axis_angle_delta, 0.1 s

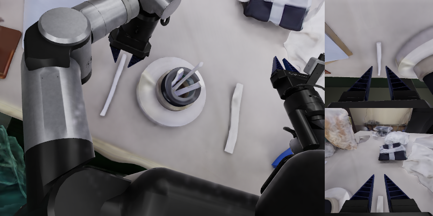R 502 -234 239, 89 18 -42, 19 -98 0, 31. L 375 206 70, -29 1 -96, -1 -100 0, 41. Camera 93 230 849, 22 -23 -95, 27 -92 29

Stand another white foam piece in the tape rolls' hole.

right position: 0.4 -0.1 -0.4; rotation: 0.01 0.31 -0.95 1.6; gripper: 3.2
left position: -0.1 0.0 0.0; rotation: -0.39 0.77 0.50 0.4; gripper: 4.2
